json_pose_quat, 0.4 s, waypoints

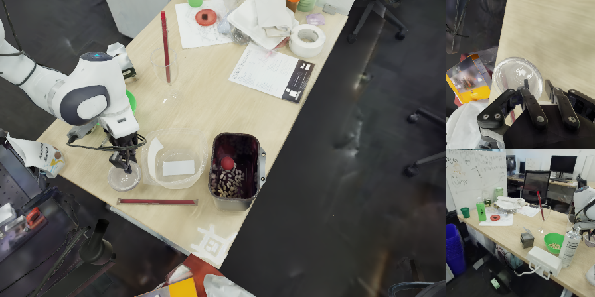R 407 -194 49, -27 -25 -93, 80 48 -36, 36. Camera 331 -630 845, 34 30 -89, 67 -75 1
{"arm": {"position": [0.407, -0.194, 0.049], "rotation": [0.058, -0.479, -0.858, 0.178], "gripper": 0.036}}

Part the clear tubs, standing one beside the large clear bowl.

{"arm": {"position": [0.405, -0.194, 0.050], "rotation": [0.061, -0.479, -0.857, 0.181]}}
